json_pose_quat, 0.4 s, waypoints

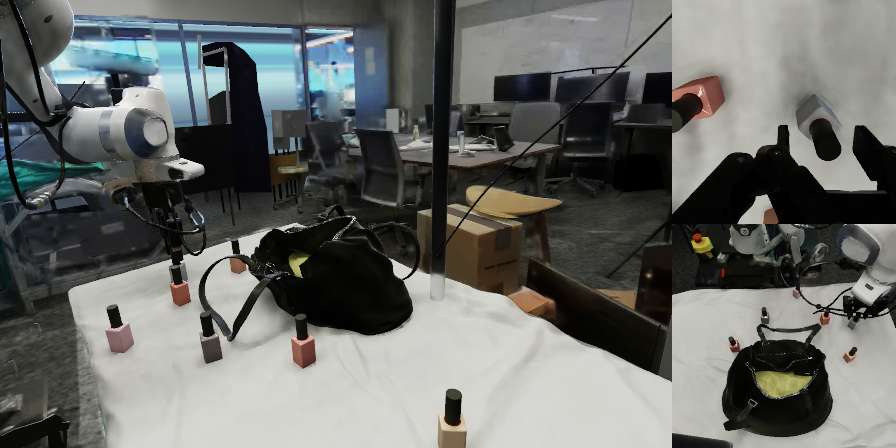R 453 409 72, -1 -2 -100, 0 100 -2, 50. Camera 322 -468 395, 51 80 -32, 83 -55 -5
{"arm": {"position": [0.453, 0.409, 0.072], "rotation": [0.006, 0.000, -1.000, 0.008], "gripper": 0.050}}

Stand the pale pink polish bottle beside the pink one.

{"arm": {"position": [0.453, 0.411, 0.071], "rotation": [0.000, 0.001, -1.000, -0.002]}}
